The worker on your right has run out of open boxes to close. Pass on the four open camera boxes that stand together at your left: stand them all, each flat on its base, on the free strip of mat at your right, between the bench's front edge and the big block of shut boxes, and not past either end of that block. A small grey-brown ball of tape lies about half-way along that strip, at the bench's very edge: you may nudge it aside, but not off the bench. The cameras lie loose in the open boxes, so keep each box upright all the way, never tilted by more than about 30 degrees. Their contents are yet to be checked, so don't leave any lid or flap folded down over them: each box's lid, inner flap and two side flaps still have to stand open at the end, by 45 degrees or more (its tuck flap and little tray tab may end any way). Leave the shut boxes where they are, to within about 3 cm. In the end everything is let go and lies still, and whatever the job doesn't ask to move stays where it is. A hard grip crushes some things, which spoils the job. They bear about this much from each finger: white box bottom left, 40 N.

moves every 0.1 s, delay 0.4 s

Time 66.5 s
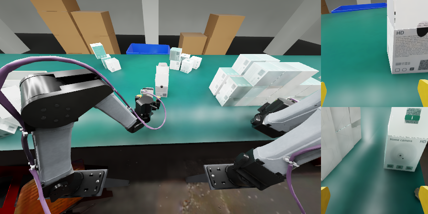C550 R666593319594518528529495405093 L486597355503517598600505496092

R459484504506499498500 L459480492504495496500
R460485504506499498500 L460480492504496496500
R460484504506499498500 L460480493504496497500
R460485504506499498500 L460481493505496497500
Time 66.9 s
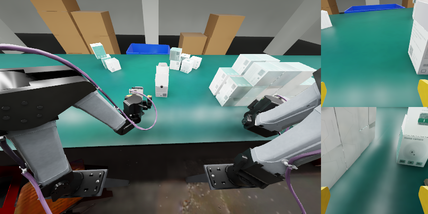C550 R652590323592516535536495407093 L473594353497516599600504503092

R460486503506499498500 L460482493505495497500
R460488502505499499500 L460483492504495497500
R461489502505499499500 L460483492504496497500
R461489502505499499500 L460482492505496497500
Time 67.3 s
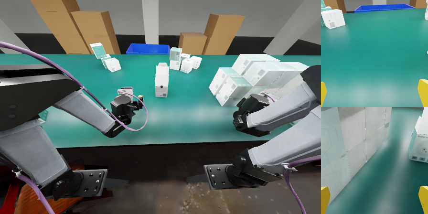C550 R637589328589515543544495410093 L460593350492516598600503508092

R462492501504499499500 L461485492505496498500
R462493501503499500500 L462486492504496498500
R462493501503499500500 L463485492504496498500
R462494501502499500500 L462484491505496498500
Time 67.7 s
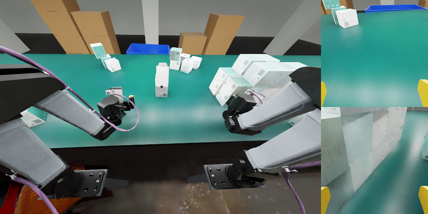C550 R622587332585512551552497415093 L447591348486516598599502514092

R462495503501499499500 L462485490505496499500
R462495505501499499500 L463487489504496499500
R462495507501498499500 L464487489504496499500
R461499507500498499500 L464485489505496499500
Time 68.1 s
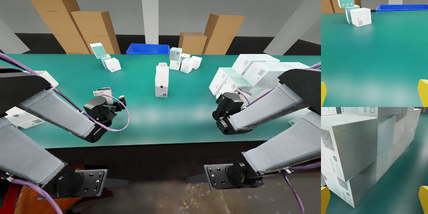C550 R608586335580510559559498420093 L434591346480516597598502520092

R461503507498498498500 L464487489505495499500
R460504507497498498500 L464488488504495499500
R460503507497498498500 L465488487504496499500
R460503506497497498500 L465487486504496500500
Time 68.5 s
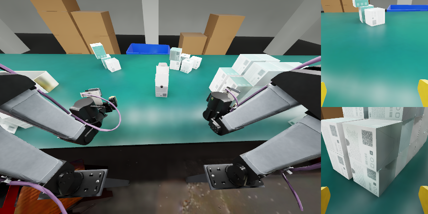C550 R594584339575507566566502425093 L422591343473516595596502527092

R461505505497497497500 L466489486504496500500
R461506505496497496500 L468490486504496500500
R460506505496497496500 L468490485504496500500
R459504506497497496500 L468490484503496500500
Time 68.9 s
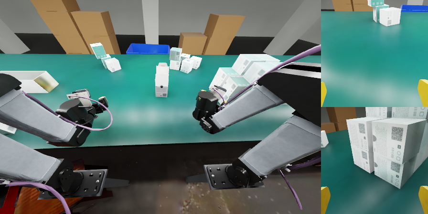C550 R581584342570506572572503430093 L410590340467516593594501534092

R458504505497497496500 L468490483503496500500
R459506505497497496500 L469491482503496500500
R459507504497496496500 L470496481501496500500
R459507504497496496500 L471498480501496500500
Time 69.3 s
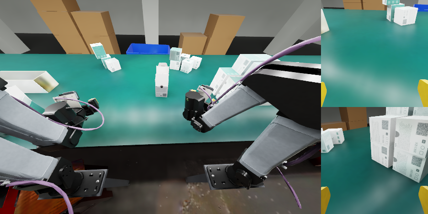C550 R565584346562506578578503438093 L397591335459517590591500542092

R458508503496496496500 L472499480501496500500
R457508503496496496500 L472501479500495500500
R457510503496496496500 L473503479500496500500
R459513502496496495500 L473505479499496500500
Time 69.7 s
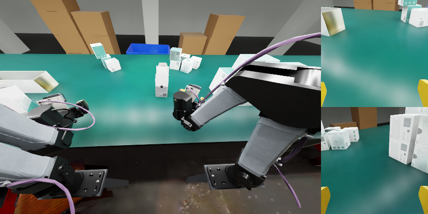C550 R551585349555505583583504444093 L385590330452516586587499549092

R459514502496497494500 L474506479500496500500
R459513502496496495500 L474504479500496500500
R458512502496496495500 L474503480501496500500
R458512502496496495500 L472501481501496501500
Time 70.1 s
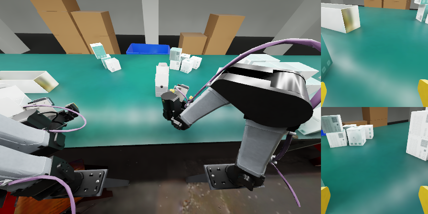C550 R536587351548505588587505452093 L374592323445518582583499556092

R457515503496496495500 L471502483501496501500
R458517503496495494500 L469500486502496502500
R471514500496497494500 L478495493503498503500
R474513501496496494500 L479494495503499504500
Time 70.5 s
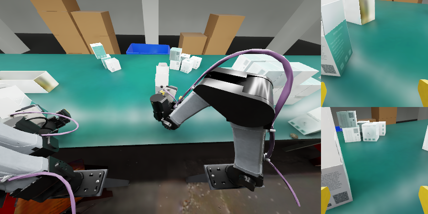C550 R522590354542506591591505458093 L365596315439522576578498563092

R475511502496496494500 L481493496502499504500
R473511504496496495500 L478494495502498504500
R476511502496496494500 L482494496502498503500
R480511502496496493500 L484495498502499503500
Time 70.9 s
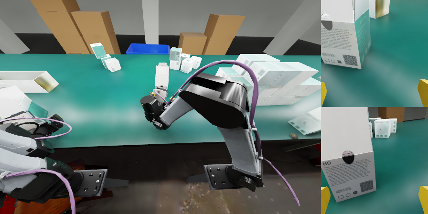C550 R511593355537506593593505463093 L357600310435525572574497567092

R483512503496496493500 L485495500502500503500
R484511504496496494500 L485494500502499503500
R485508504497496495500 L486493500502499503500
R485505504498497496500 L488493500502499503500
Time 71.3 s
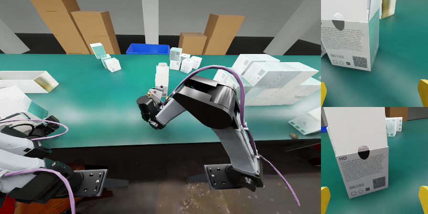C550 R506595357535506593593506465093 L352601309434524571572497569092

R489505505498497496500 L488495500502500502500
R492505507499498497500 L488495500
R494504506499498498500 L489494501502500503500
R494502504 L492493501502500503500
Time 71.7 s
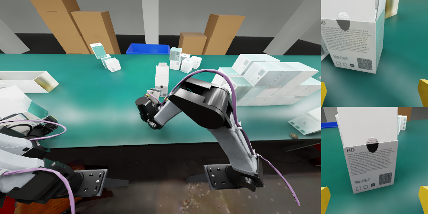C550 R503598358533506594594502467093 L349602308433523570572498569092

R495501503 L495494500
R496500503 L495492500
R496500503 L495491500502500503500
R496501503 L495492500
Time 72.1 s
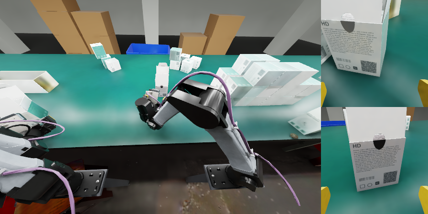C550 R501599359531506595595500469093 L346602309433523570572497570092

R497501502 L495493500
R499503501498500497500 L497494500
R500504500498500497500 L498496500
R500505499498500497500 L500498500
